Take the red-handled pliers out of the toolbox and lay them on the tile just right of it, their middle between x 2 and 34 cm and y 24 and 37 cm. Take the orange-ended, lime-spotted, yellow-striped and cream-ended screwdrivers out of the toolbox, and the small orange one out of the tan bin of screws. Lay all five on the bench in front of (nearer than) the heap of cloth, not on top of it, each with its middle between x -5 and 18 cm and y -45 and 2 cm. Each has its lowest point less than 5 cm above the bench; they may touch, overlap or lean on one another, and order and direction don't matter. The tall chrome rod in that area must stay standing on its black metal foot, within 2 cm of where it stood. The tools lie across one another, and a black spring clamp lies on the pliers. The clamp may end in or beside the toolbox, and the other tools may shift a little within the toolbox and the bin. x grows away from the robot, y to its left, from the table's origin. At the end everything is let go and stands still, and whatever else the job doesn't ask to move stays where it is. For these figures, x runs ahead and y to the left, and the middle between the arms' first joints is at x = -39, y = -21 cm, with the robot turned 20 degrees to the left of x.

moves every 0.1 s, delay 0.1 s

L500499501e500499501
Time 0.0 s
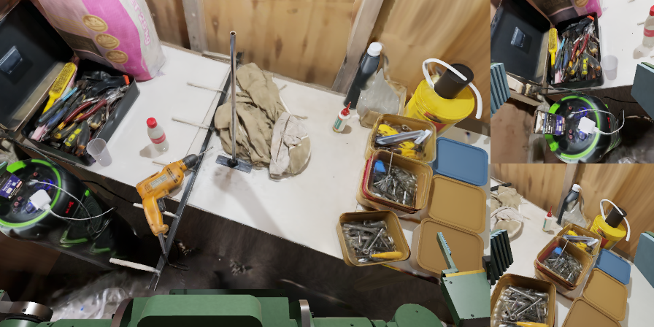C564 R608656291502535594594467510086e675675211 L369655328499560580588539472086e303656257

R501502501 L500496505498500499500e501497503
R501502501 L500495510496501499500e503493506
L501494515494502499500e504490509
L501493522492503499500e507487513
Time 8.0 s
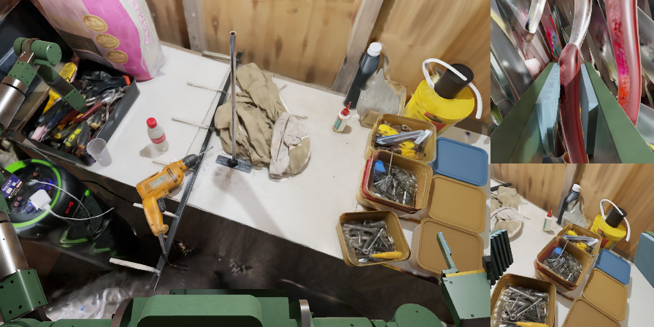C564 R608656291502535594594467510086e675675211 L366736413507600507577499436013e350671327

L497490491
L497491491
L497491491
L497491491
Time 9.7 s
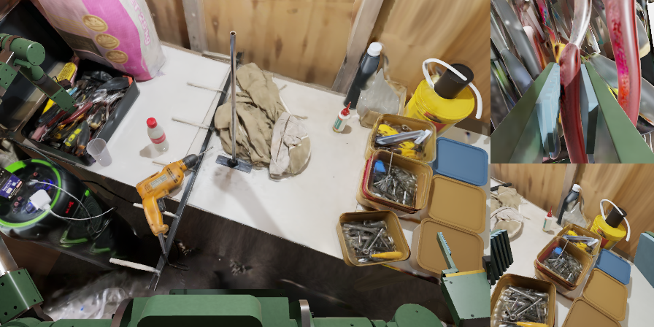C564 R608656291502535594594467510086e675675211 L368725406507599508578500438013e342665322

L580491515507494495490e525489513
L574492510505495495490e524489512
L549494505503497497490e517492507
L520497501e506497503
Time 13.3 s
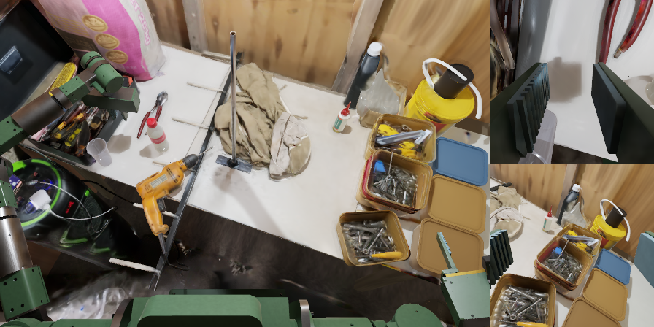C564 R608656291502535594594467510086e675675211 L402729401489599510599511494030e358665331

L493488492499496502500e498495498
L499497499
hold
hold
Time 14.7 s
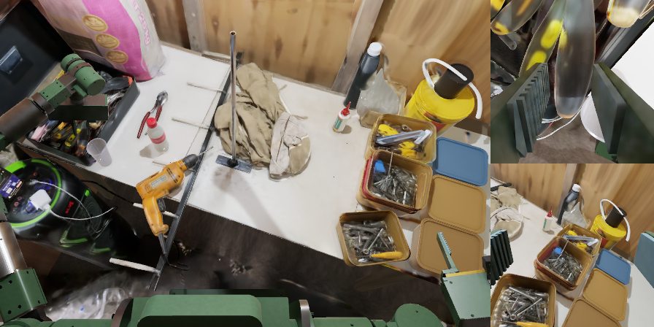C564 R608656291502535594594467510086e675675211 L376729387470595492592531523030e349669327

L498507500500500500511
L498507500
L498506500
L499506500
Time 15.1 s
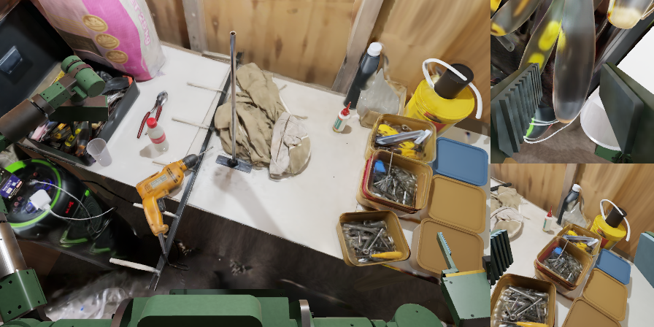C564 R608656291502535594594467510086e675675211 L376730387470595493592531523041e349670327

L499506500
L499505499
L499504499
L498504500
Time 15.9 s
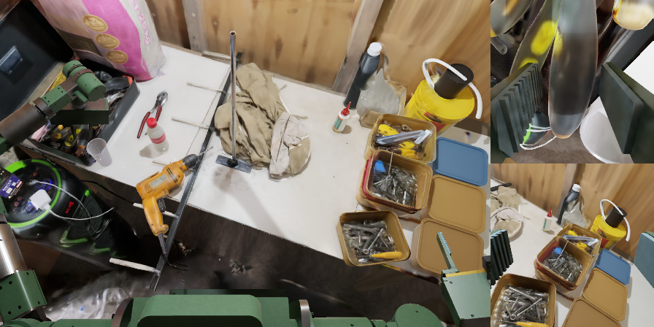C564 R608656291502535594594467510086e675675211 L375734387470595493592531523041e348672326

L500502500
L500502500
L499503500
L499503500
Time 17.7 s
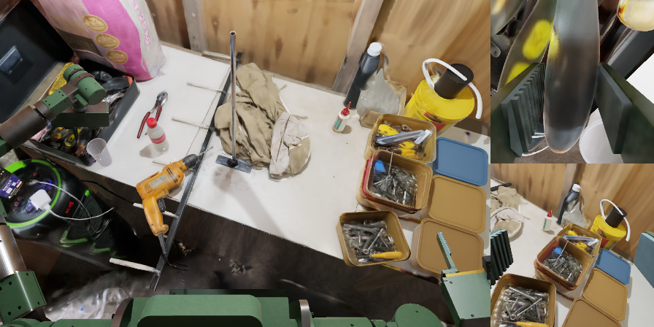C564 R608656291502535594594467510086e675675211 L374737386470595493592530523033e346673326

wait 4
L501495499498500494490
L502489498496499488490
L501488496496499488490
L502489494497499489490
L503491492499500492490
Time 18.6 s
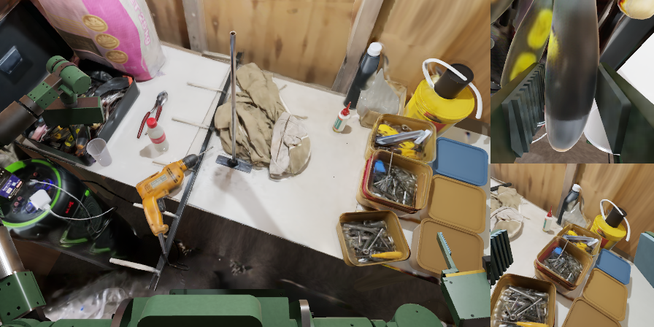C564 R608656291502535594594467510086e675675211 L375734385485598488596518523033e344673324

L503493490500500496490
L502494489500500497490
L503495489501500497490
L503495489501499497490
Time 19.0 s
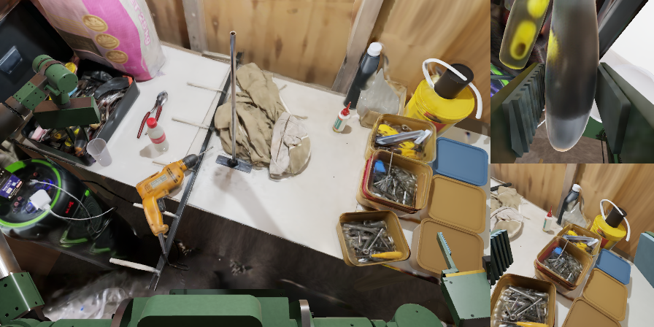C564 R608656291502535594594467510086e675675211 L376731380492599487597511523033e339673321

L503494489501500497490
L503494489501500497490
L503495489501499497490
L501497493
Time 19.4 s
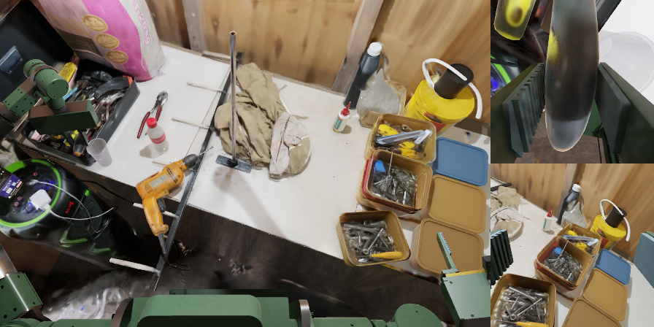C564 R608656291502535594594467510086e675675211 L378729375496599489597506524033e335673318

L501497494500500498490
L502496493
L502496493501500498490
L502497494
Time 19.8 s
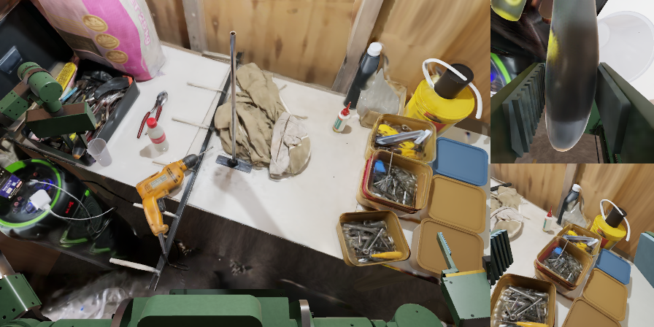C564 R608656291502535594594467510086e675675211 L378727372499599489597503524033e332674316

L501497494500500498490
L502496494
L501497495
L501494496502500499490
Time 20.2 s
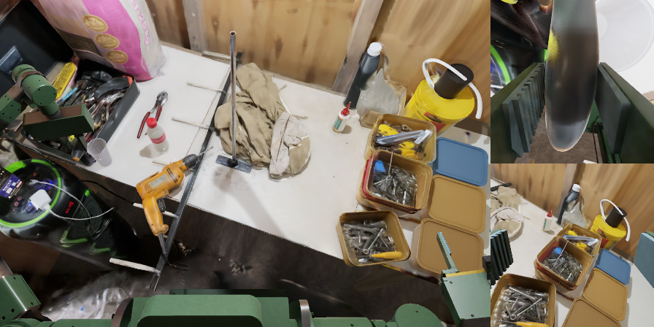C564 R608656291502535594594467510086e675675211 L379726370501599489597501524033e330674314

L501489495504499499490
L501487496505499501490
L501487498505500501490
L500492499503500500490
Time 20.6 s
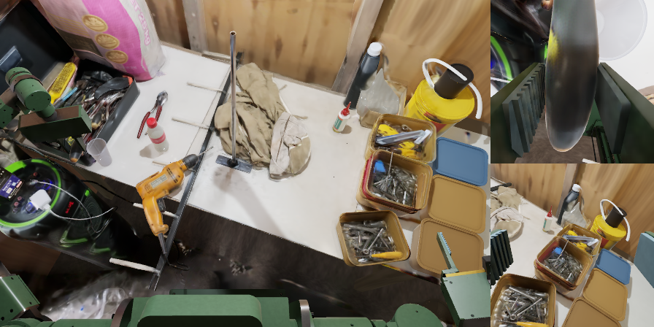C564 R608656291502535594594467510086e675675211 L380722368501600495597500525033e328672312

hold
hold
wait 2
L519491499502508499490e507495506
L568470490506528496490e524483520
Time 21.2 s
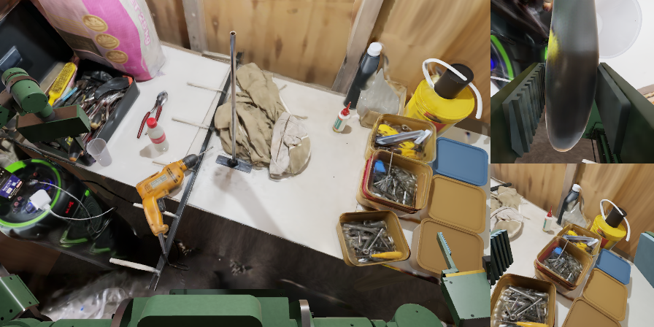C564 R608656291502535594594467510086e675675211 L381720368502600497597499523033e330670312

L616449469509550495490e545468532
L633443440510563497490e560457535
L619453419510565499490e564455528
L586470418508555502490e557461518
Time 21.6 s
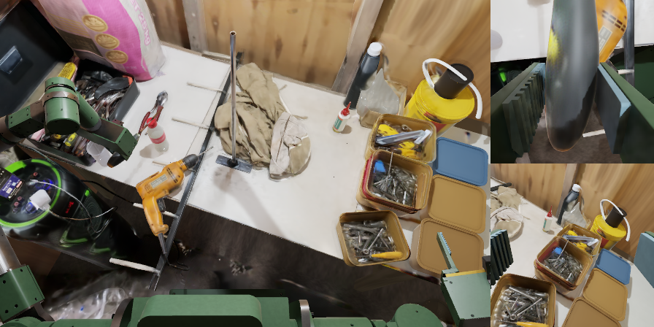C564 R608656291502535594594467510086e675675211 L428700349509599505585495448033e347658323

L546485443505534503490e539474510
L516495478502513502490e516490503
L503499497
hold
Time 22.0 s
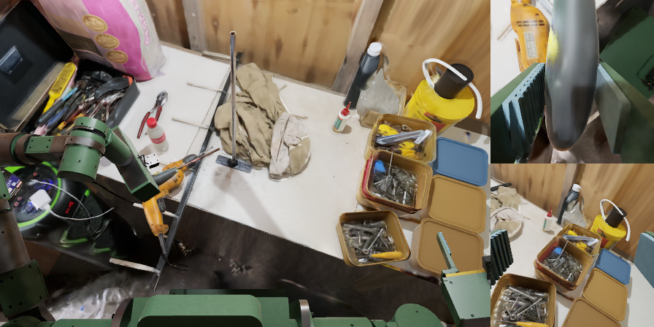C564 R608656291502535594594467510086e675675211 L445693330510599508556501417033e361648327

hold
hold
L509505502499502500490e507502503
L534520509497506499490e526509513
L564541515496512498490e551519522
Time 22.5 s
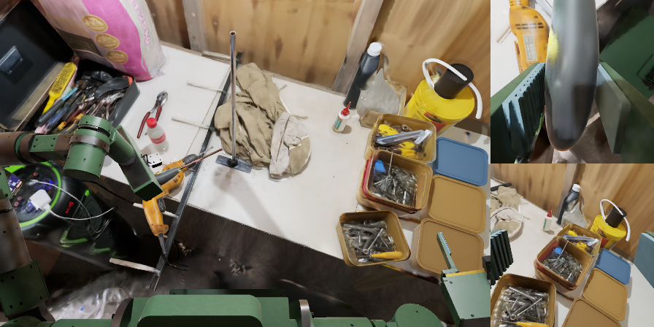C564 R608656291502535594594467510086e675675211 L449695331510599506553500415033e366650329

L587562515495517498490e572528525
L600578509497521499490e587537521
L604588499499523499490e593544512
L599589489501523498490e590545501
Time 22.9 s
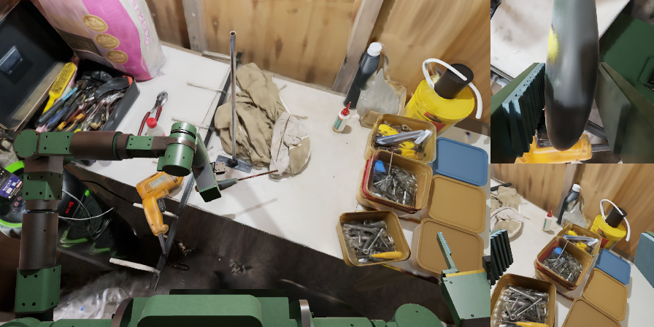C564 R608656291502535594594467510086e675675211 L487723337514599499528495404033e395662337

L586579481504522498490e579541492
L567560478504518498490e561533488
L540535483502511498490e536520490
L515513493501504499490e513507496
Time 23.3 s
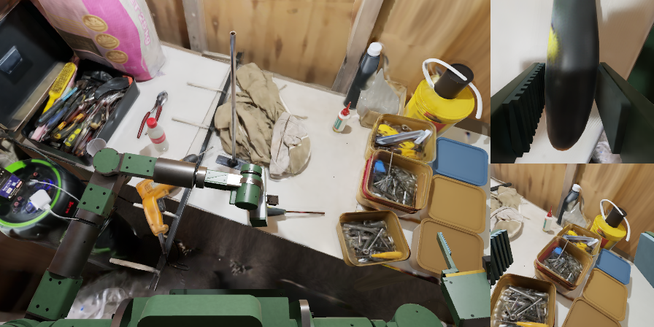C564 R608656291502535594594467510086e675675211 L520753330516599498499498400033e425678335

L503502499
hold
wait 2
L499495500500500500514
L498490500500500500512
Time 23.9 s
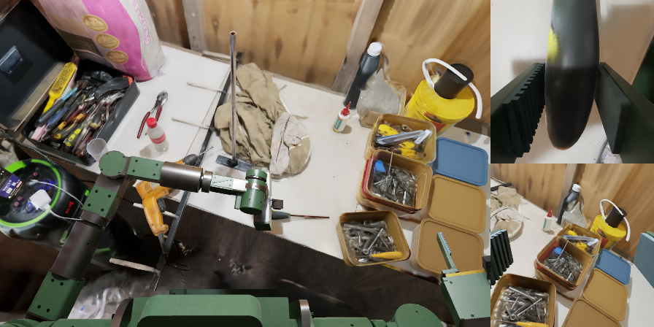C564 R608656291502535594594467510086e675675211 L522755330517599499497499400035e428679334

L498488500500500500507
L498488500
L498488500
L498488500
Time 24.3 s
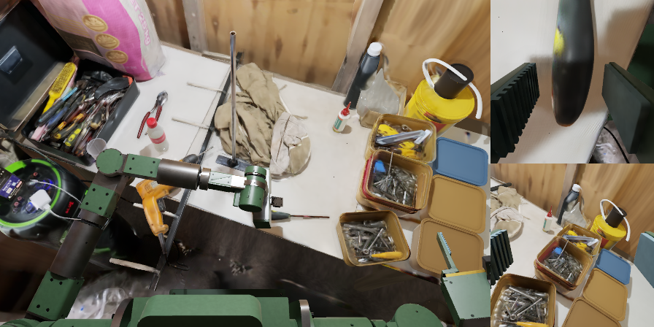C564 R608656291502535594594467510086e675675211 L522750330517599499497499400045e427676334

L498493500
hold
hold
hold
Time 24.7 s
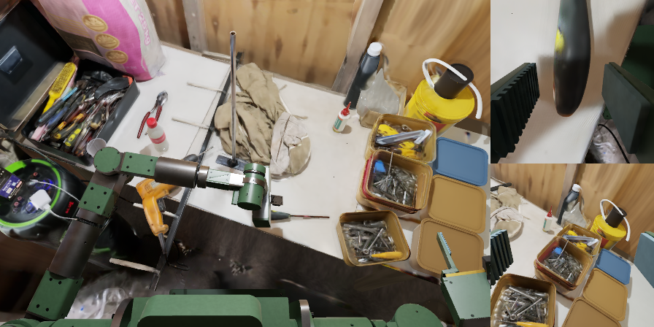C564 R608656291502535594594467510086e675675211 L521747330517599499497499400045e425673335

L488490506499498501500e491493502
L458463518498493503500e465474507
L427432526497488504500e437454507
L413415521497487503500e423444501
L420421510498489502500e428450493
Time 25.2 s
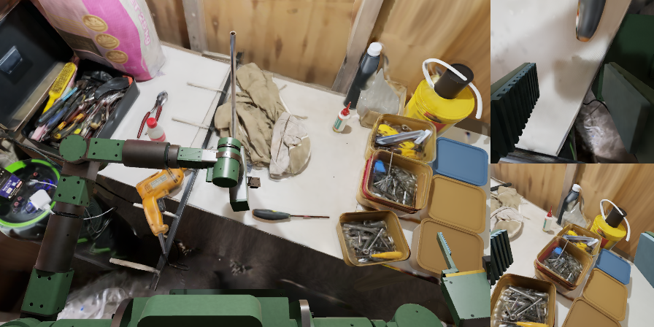C564 R608656291502535594594467510086e675675211 L499727336512599496509495401045e410662337

L447447502500493501500e452468491
L479478501e480487495
L496496501
hold
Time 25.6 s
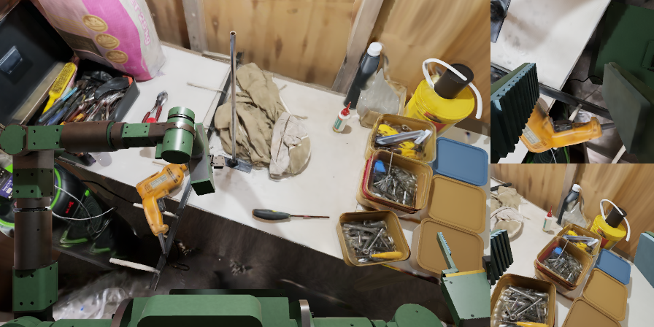C564 R608656291502535594594467510086e675675211 L480708338511599497518495402045e391649334

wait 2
L494501506499498500500e494501500
L477502524496492500500e480502499
L454503545492484500500e463503497
L431506561489477499500e448506493
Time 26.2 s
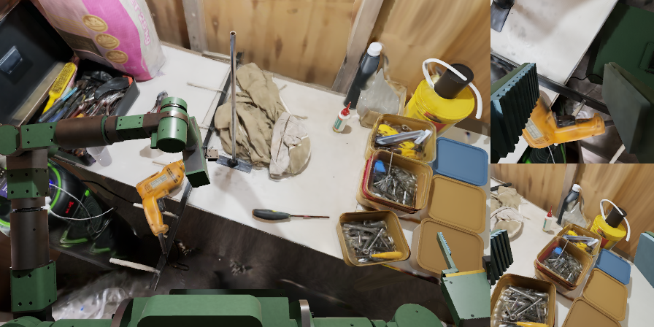C564 R608656291502535594594467510086e675675211 L473709345512599494526491404045e384650333

L409510566487472497500e436509488
L388513565486468495500e428512481
L374516556486466492500e426515474
L366521542487466490500e428517468
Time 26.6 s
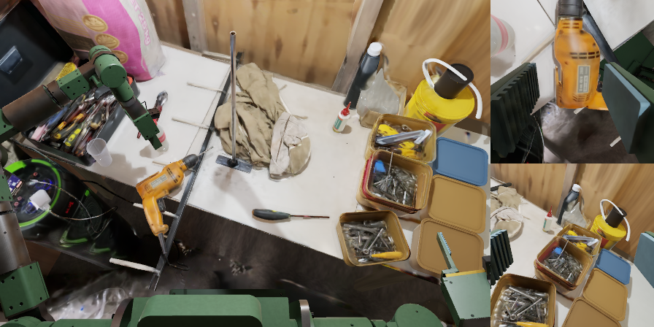C564 R608656291502535594594467510086e675675211 L432714372523595481562471427045e359654327

L366523526489467490500e435518464
L376524511491470490500e443518463
L393523500494474491500e454517466
L418518494496480494500e466513471
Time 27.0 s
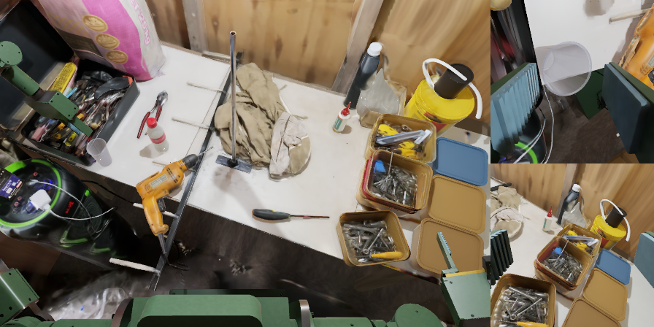C564 R608656291502535594594467510086e675675211 L377723382546587484581451468045e333661314

L452511494498489496500e481508483
L483504497499496498500e493503493
L497501499
hold
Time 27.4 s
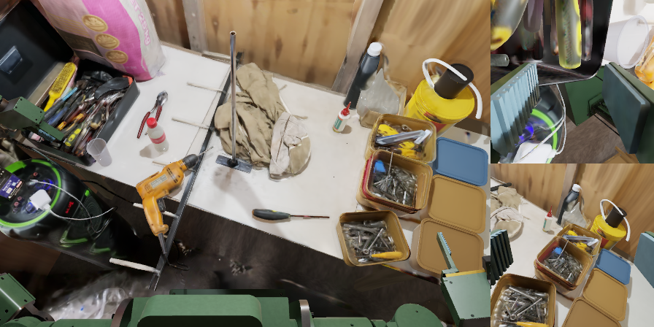C564 R608656291502535594594467510086e675675211 L359727380552584488582446482045e325664307

hold
hold
L502504499500500501483
L504507499500500501483
L503507499500500500495
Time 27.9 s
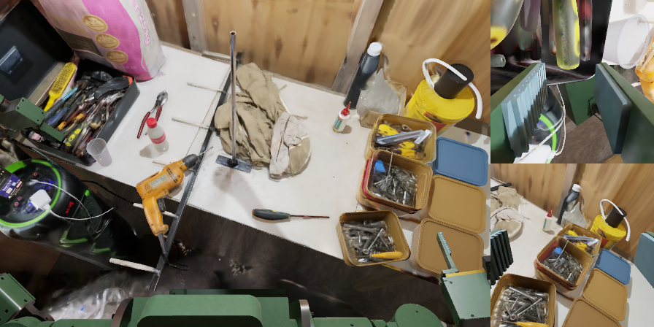C564 R608656291502535594594467510086e675675211 L360728380552585488583447481031e325665307

L503507499
L503506500
L503506500
L502505499
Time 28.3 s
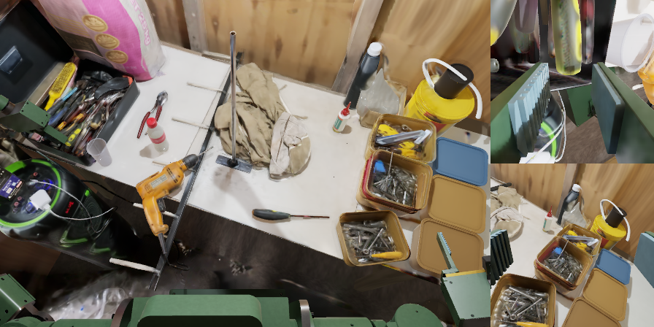C564 R608656291502535594594467510086e675675211 L362731380552585488582447481029e325666307

L502505499
L502504500
L502504499
L501504499
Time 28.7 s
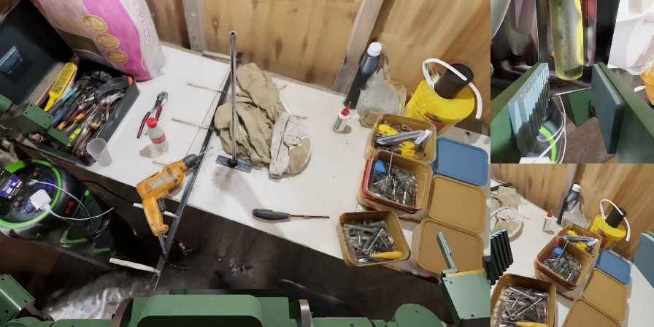C564 R608656291502535594594467510086e675675211 L363733379552585488582447481029e324666307

L501503500
L501503500
L501502500
L501502500
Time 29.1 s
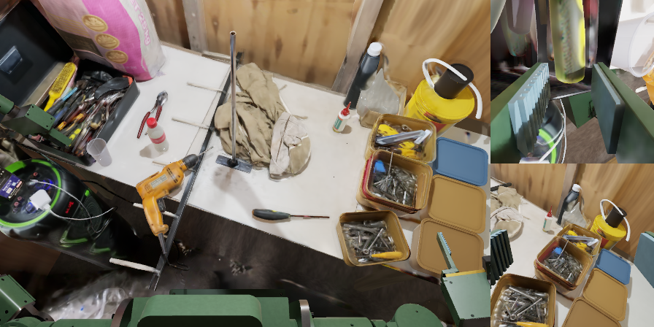C564 R608656291502535594594467510086e675675211 L363734379552585488582447481029e324667306

L501503500
L501503499
L502503499
L502503500
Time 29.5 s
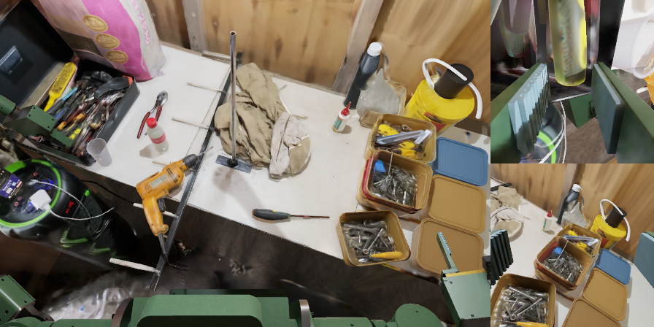C564 R608656291502535594594467510086e675675211 L364735379552585488582447481029e324667306

L501503500
L501502500
L501502499
L501503499
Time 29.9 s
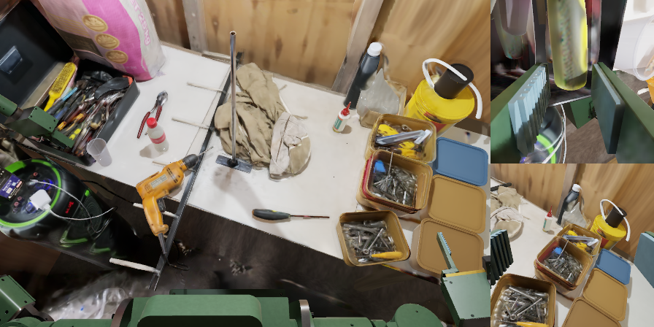C564 R608656291502535594594467510086e675675211 L364736379552585488582447481029e324667306

hold
hold
hold
hold
L500501500501500500471
